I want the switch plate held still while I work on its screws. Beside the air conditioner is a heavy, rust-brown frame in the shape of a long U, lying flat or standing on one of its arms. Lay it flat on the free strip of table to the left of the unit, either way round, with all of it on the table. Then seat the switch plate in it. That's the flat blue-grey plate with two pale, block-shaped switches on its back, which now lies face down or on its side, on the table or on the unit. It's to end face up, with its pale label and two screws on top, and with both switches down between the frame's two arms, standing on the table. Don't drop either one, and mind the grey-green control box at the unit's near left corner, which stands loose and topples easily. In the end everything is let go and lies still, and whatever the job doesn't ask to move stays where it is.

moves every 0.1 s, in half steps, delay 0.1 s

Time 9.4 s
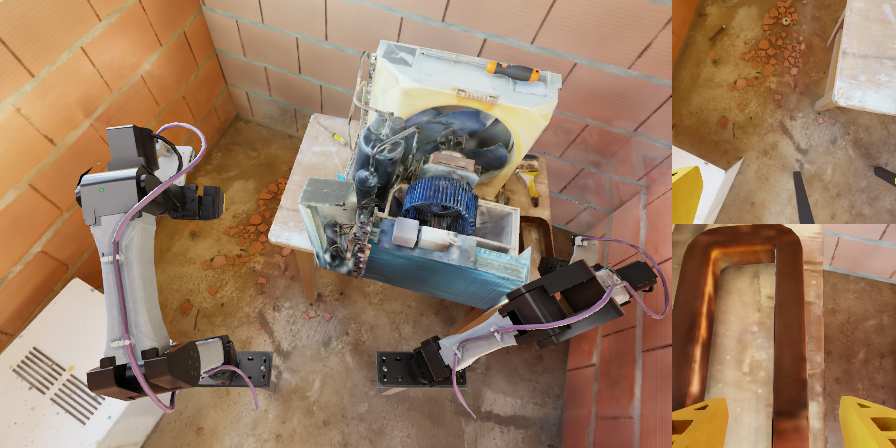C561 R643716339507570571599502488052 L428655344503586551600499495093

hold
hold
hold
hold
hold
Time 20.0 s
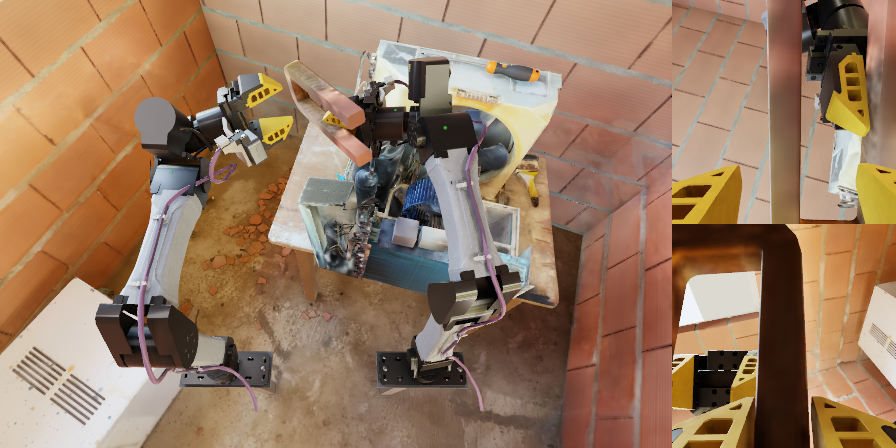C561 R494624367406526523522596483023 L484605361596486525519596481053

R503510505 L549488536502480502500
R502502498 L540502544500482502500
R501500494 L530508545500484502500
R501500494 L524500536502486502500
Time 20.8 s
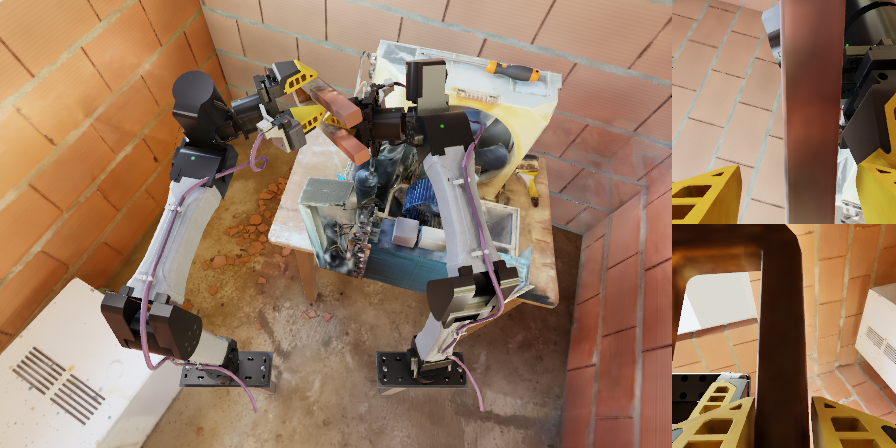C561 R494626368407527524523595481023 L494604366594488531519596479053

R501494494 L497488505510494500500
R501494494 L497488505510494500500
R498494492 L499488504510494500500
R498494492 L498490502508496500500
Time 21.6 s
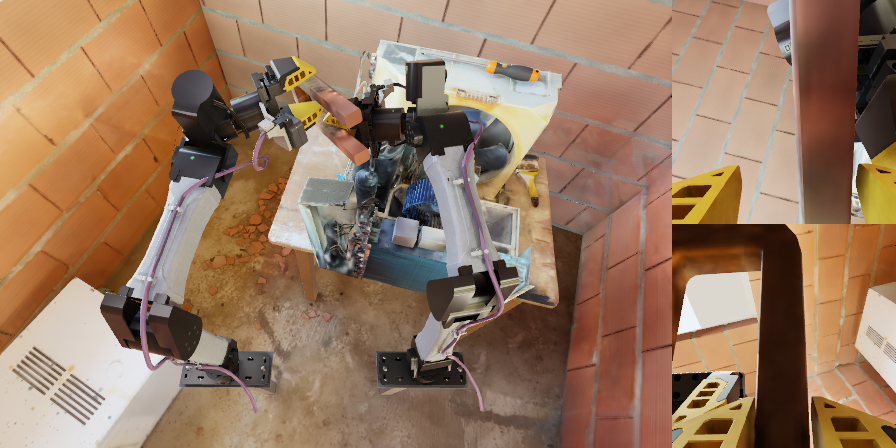C561 R494626368407527523523595481023 L494603367593487534519597483053

R501494494
R501494496
R501496496
R501496496
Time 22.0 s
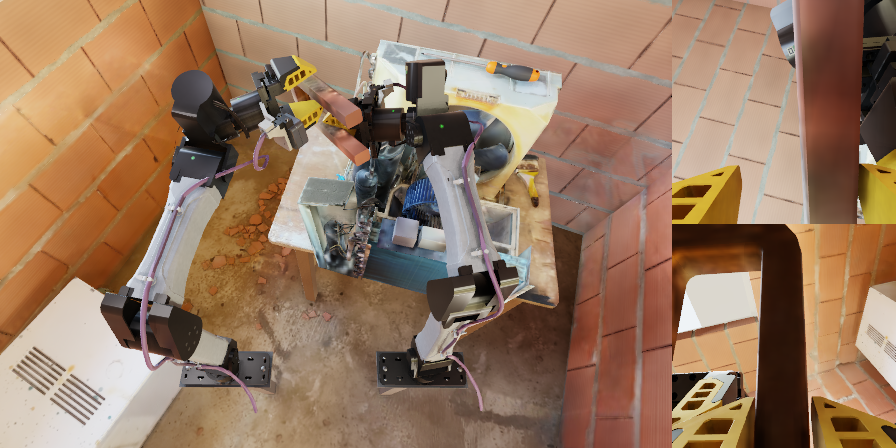C561 R494626368406527523523595481023 L494602367593486533520597485053

R499496496 L500504500
R501496496 L500504500498500500460
R502496498 L500504500498500500460
R501500496 L496492501502498500466
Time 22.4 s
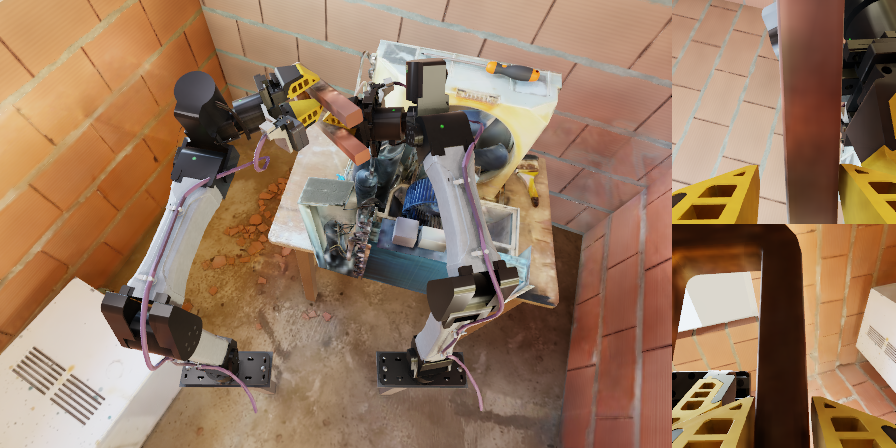C561 R495625368406526524522596484023 L495605367594488532518596481023

R501504496 L492486502506496499478
R501504496 L493486504504496499477
R501504496 L494486501504496499477
R501510496 L496486501
R501516496 L496486501
R501522496 L496486501
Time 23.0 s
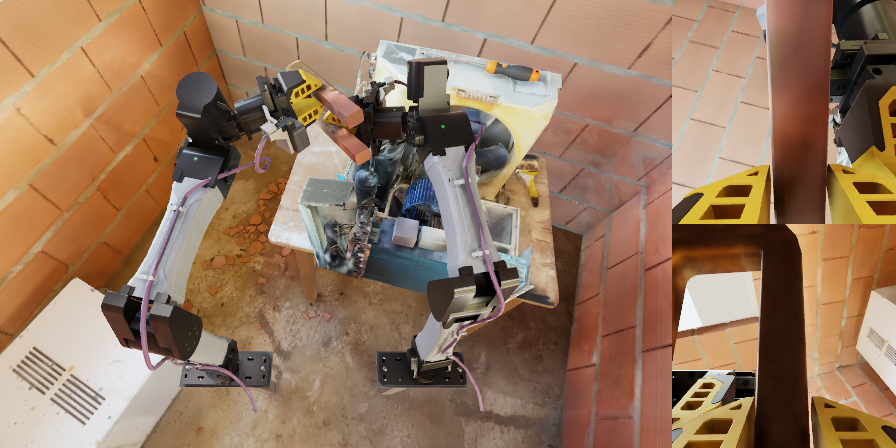C561 R495625368406526524522596483023 L495605367594488531518596481024

R500524498 L494486501506496499490
R496522501 L493484504508496498490
R497520503 L491480504508494498490
R495518503 L491480504507494496490
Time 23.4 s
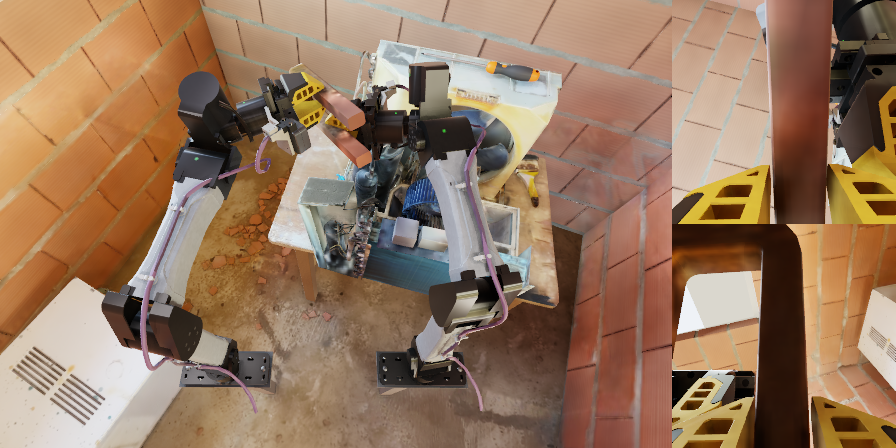C561 R495625367406526524522596482023 L496605366595490530517596479024

R497518503 L491480504507494496490
R495518503 L491480504507494496490
R495518503 L491480504507494496490
R497518503 L491480504507494496490
R497518503 L491480504507494496490
R497518503 L491480504507494496490
R497518503 L491480504507494496490
R497510503497498497529 L491486504507494496490
R497502503497498497529 L491492504507494496490
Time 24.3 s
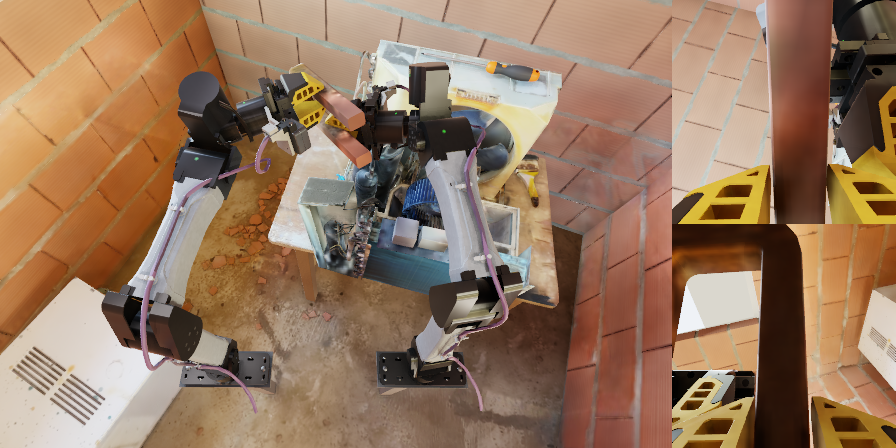C561 R495625367406525524521596483027 L496606366595490530517596479024

R515498501497500497525 L491492504507494496490
R534514507489506494500 L490484494514496497490
R566510502489506494500 L487490495512498499490
R592506498492508492500 L484496491508500500490
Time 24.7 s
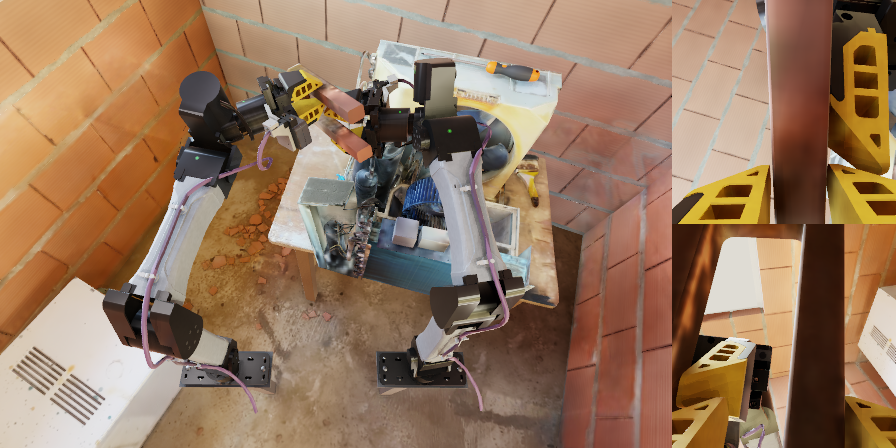C561 R497620363405522521520598491053 L495606369593489535520595476024

R599506495507512486500 L460512503494494499490
R591514496522512481500 L435532512479488498490
R500500500500500500500 L500500500500500500490
R500500500500500500500 L500500500500500500490
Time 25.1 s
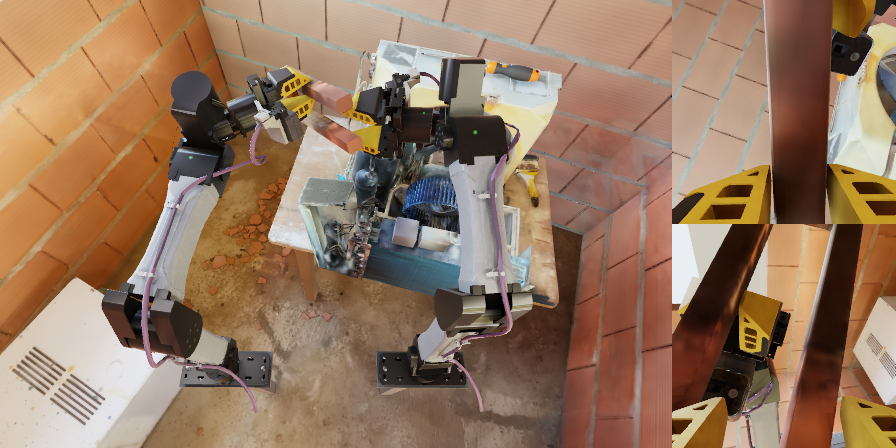C561 R508608358405515526519597513053 L487613376589494545524590464023

R470550521473500498500 L517456476520506498490
R491584563458510493500 L515418448536512496490
R504608595445520490500 L512388432548514494490
R506614601440522488500 L514380425552518493490
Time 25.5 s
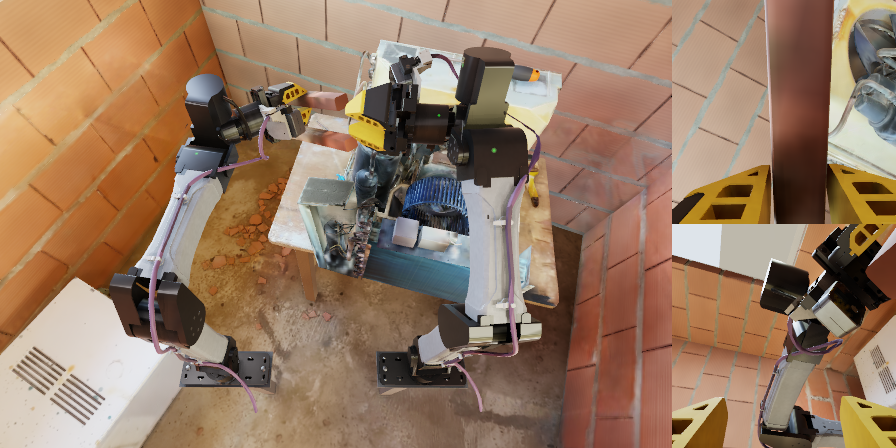C561 R503600347402508517513595528053 L487623382587503549524585453023

R506616603440524488500 L516380425552520493490
R506616603440524488500 L516380425552520493490
R505610599444522488500 L515382427552518493490
R505594587454522487500 L513382428552518493490
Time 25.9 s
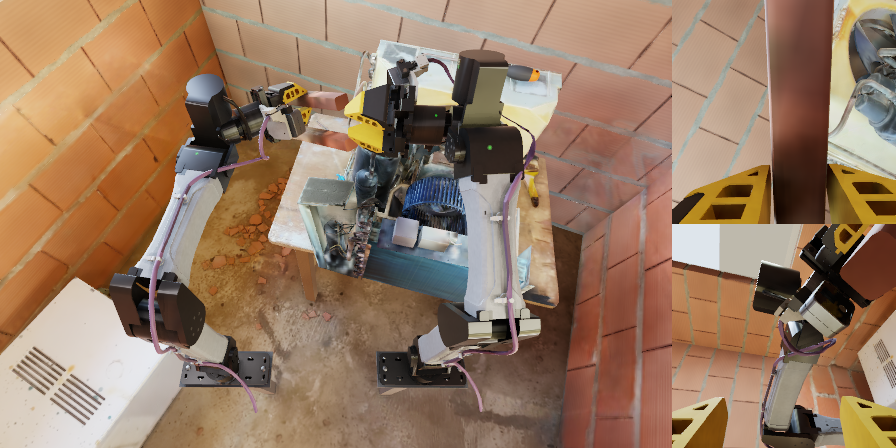C561 R503605352402510517513597518053 L488622382587502549524585453023

R506574564464520487500 L510386432550516493490
R506552538475516489500 L504400444544512495490
R505534521484512491500 L502420463536508494490
R505534521486512491500 L503428469529508494490
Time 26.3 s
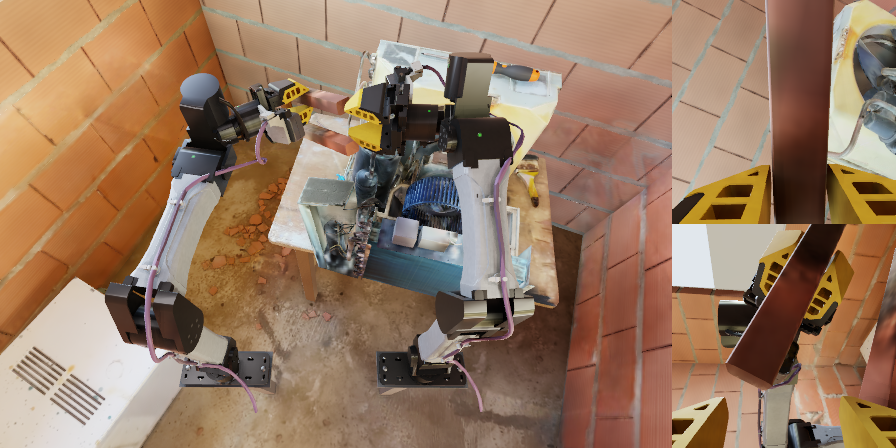C561 R503610357403513519515599508052 L489617377589499545522589460023

R505532521488512490500 L502430471529506492490
R505534521488512490500 L502432473527506492490
R503534522488512490500 L502436473527506492490
R503538524488512490500 L501438475525504493490
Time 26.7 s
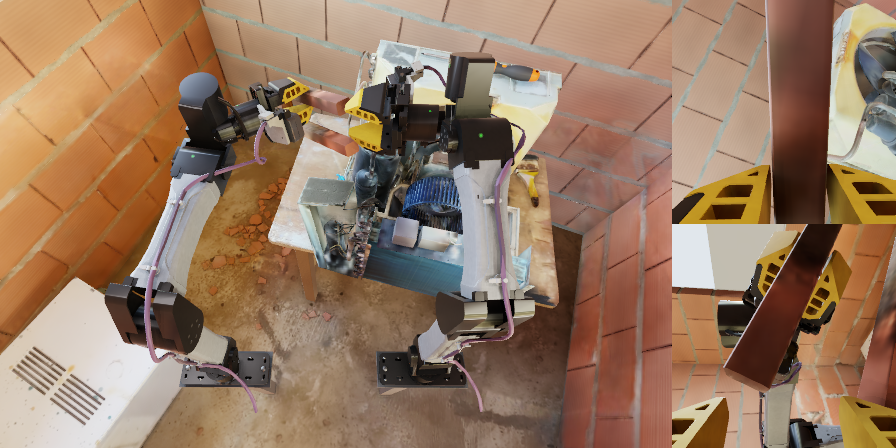C561 R504609356403513519515599509052 L489616376590498544521590462023

R502540528486512491500 L500444480523502493490
R503544532486512491500 L501448484523502493490
R502548536485512489500 L500454490521500493490
R503550540485512489500 L500458492521500493490
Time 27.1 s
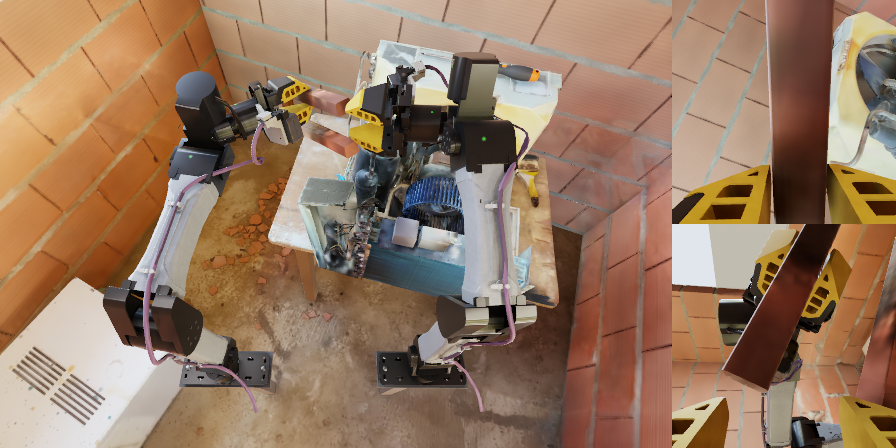C561 R504608354403512519514599509052 L489614375591497542521591463023

R503550540485512489500 L500458492521500493490
R503552540485512489500 L500458492519498494490
R503552542485512489500 L501460494519498494490
R503552542485512489500 L499462494519498494490
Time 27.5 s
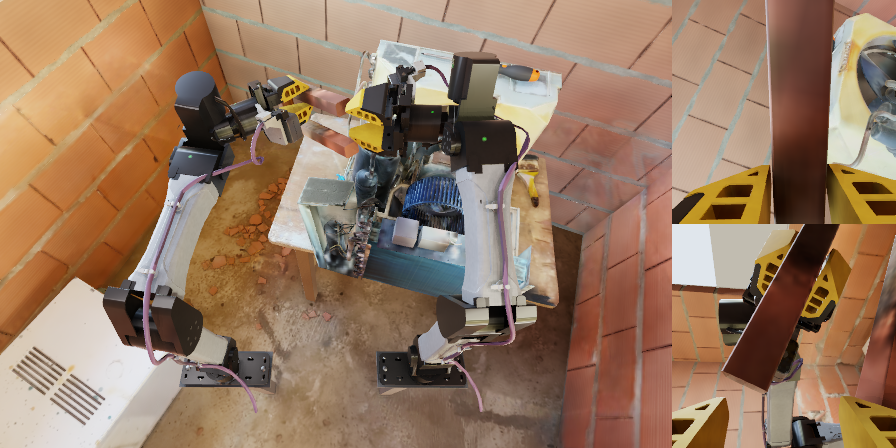C561 R504607354402512519514599509052 L489613374591496542521591464023

R503552542485512489500 L499460494519498494490
R503552542485512489500 L499462494519498494490
R503554542485512489500 L501462494517498494490
R503554542485512489500 L501462494517498494490
R503554542485512489500 L499462494517498494490
R503554542485512489500 L499462494517498494490
R503554542485512489500 L499462494517498494490
R503554542485512489500 L499462494517498494490
R516538537491518488500 L499462494517498494490
R530524532497526486500 L499462496517498494490
R552498521511536483500 L499464496517498494490
R569472507523542483500 L498472502518496496490
R561474489543538474500 L500490510520494500490
R542468456564522466500 L497518533513490501490
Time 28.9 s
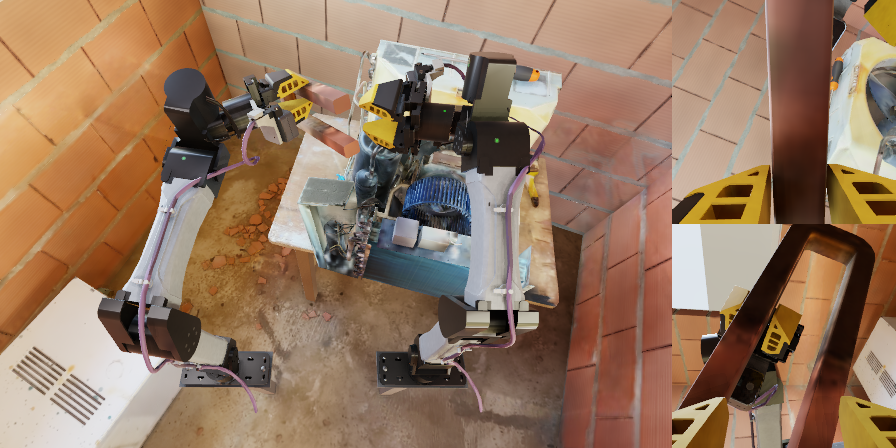C561 R513607359408517536522597510052 L491602365593489534522593470023

R517474429578506456500 L486554577494478501490
R508486425582498452500 L478578605478470501490
R505500431581496448500 L470596625461462498490
R505512439578494446500 L462610643448454497490
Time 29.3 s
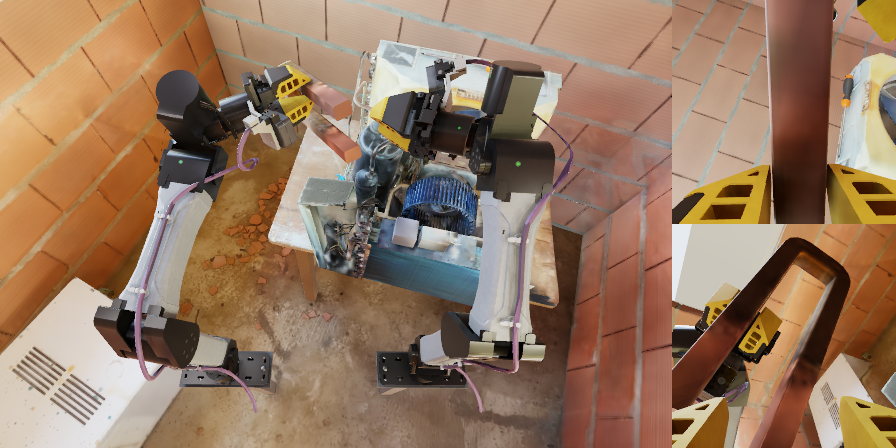C561 R515603349412519544539582542052 L491600364593487534523594474023

R506518443576494445500 L449626659436446496490
R504516442578492444500 L438638665425442496490
R503514438577490442500 L430642659424440498490
R502512436577488442500 L428638647424440498490
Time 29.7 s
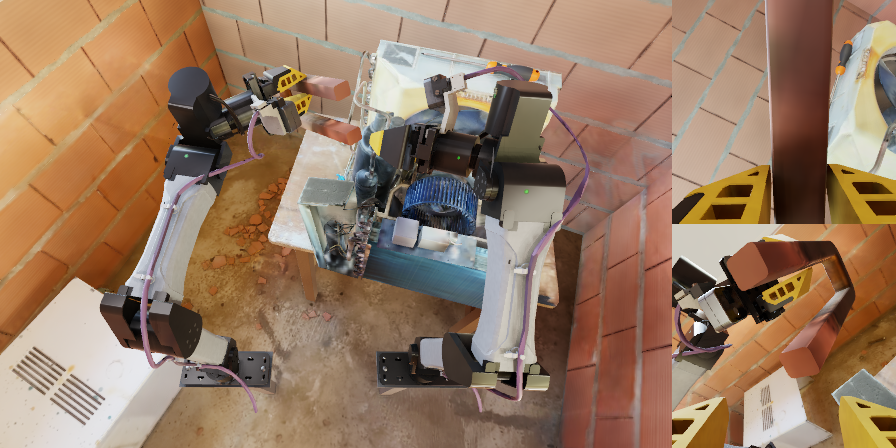C561 R515605341416524548553552567052 L487611379586496551531584456023

R505512438577488440500 L429632626428444499490
R507514439575488441500 L434626609430448499490
R510514441575488439500 L438626593432452498490
R510514441575488439500 L443628584434456496490
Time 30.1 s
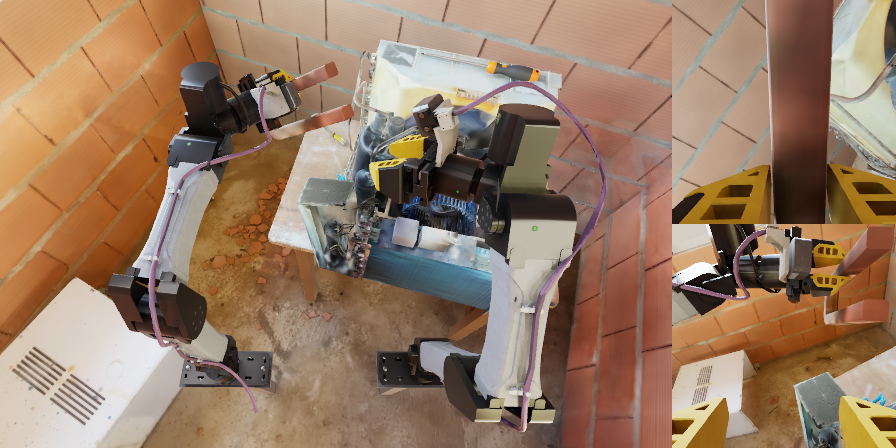C561 R516606332419528552557510582052 L479625392571515569543569441023

R510514441573488439500 L447634575434456496490
R510514443573488439500 L452640570434456496490
R510512445572488437500 L456644563434456496490
R511512446570490438500 L463644557435458494490
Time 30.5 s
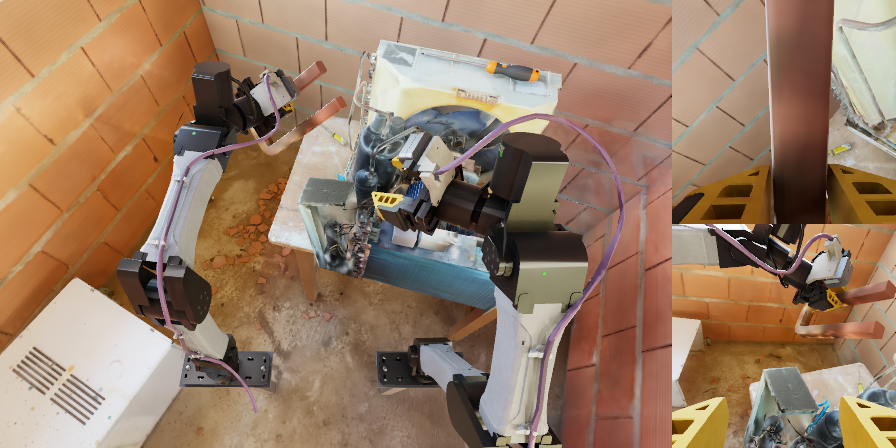C561 R516607324423529556549473583052 L474637399558532575554554435023

R512512450569492440500 L472644549435458494490
R515512454565494441500 L477644544437458491490
R515508466558498448500 L488642537437458491490
R517502476552500456500 L499644531435460492490
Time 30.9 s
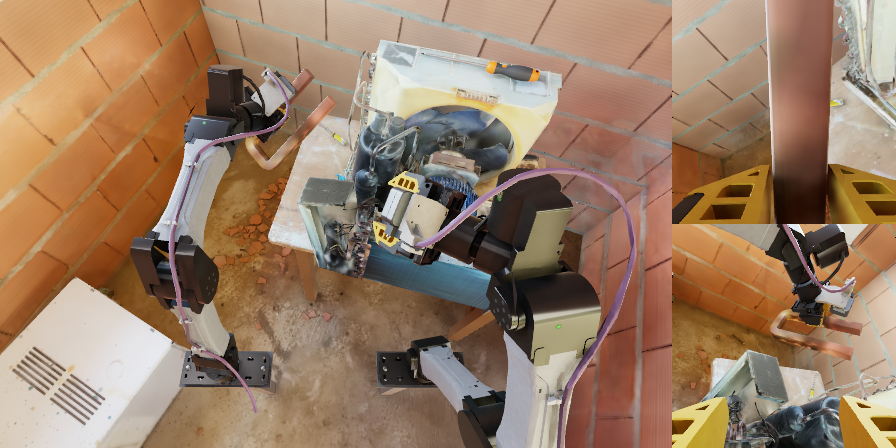C561 R515609312425531559528434570052 L468654407540553575570535438023

R519500494536506470500 L506646525433460492490
R519494510524510480500 L506650519433460494490
R515490513518510490500 L506658511431458495490
R512488508515506493500 L504666501427456495490
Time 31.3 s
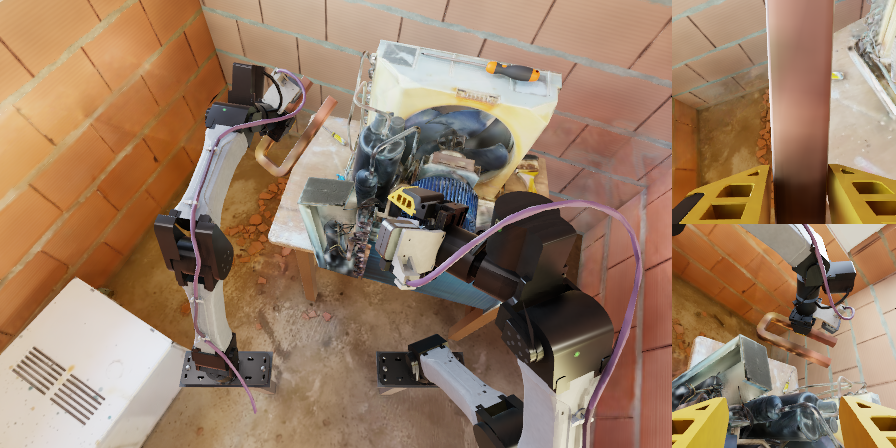C561 R516610311429533562520425563052 L469665412530566569580522445023

R509488504513504495500 L504674491423454496490
R507486503514502497500 L504682481421452497490
R506486501512502497500 L501690467421450497490
R504486499510502500500 L500696453420450497490
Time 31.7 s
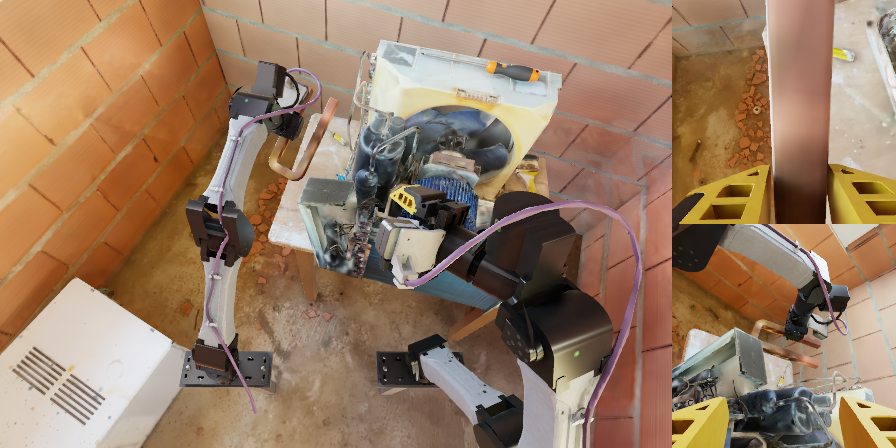C561 R517610312431533564519423561052 L472681419519579558592507461023

R504488499508502500500 L494692442424460500490
R502490498 L490682437429470503490
R500494498 L486658437436480506490
L485634442446486508490
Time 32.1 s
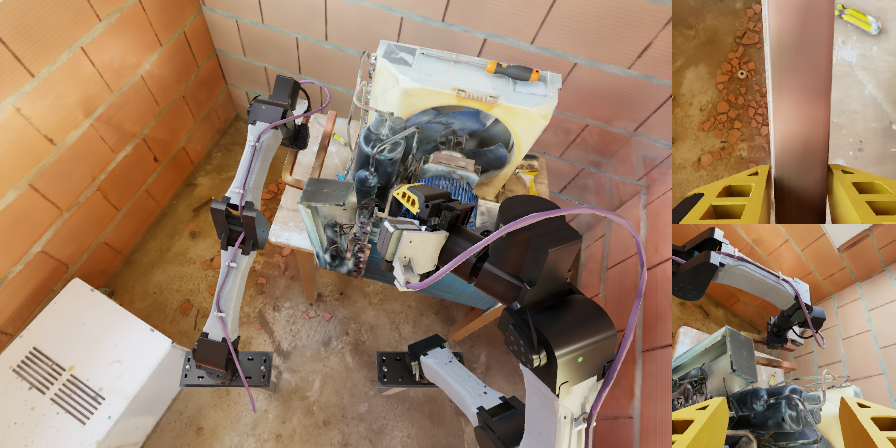C561 R518609312431531566519421558052 L473699419513588546597499475023

L489604447454492506490
L489584449460494505490
L491574449462496504490
L491574449462498504490
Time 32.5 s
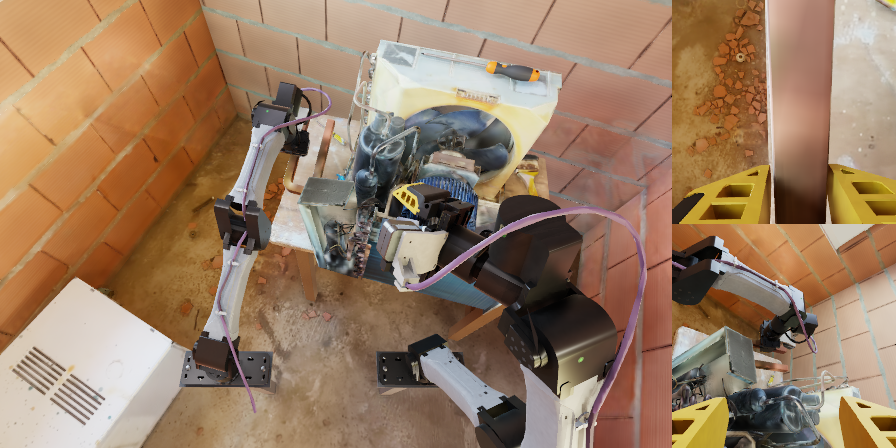C561 R518609312431531566519420557052 L473703419512589544597499477023

L491576449460498507490
L490578447460498507490
L491574449460498507490
L491564449464500506490
